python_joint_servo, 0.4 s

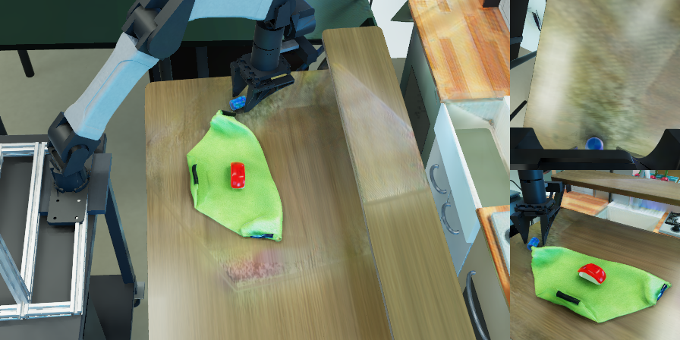R joints 30 137 114 -74 0 3, 335 196 21, -11 -5 -99, 46 -89 0, 48. Camera 327 -878 1148, 2 62 -79, 100 -3 0
arm.servo_j([0.521, 2.389, 1.983, -1.286, -0.006, 0.048])
arm.gripper.move(0.048)

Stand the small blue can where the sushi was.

arm.servo_j([0.522, 2.387, 1.974, -1.281, -0.008, 0.048])
arm.gripper.move(0.040)
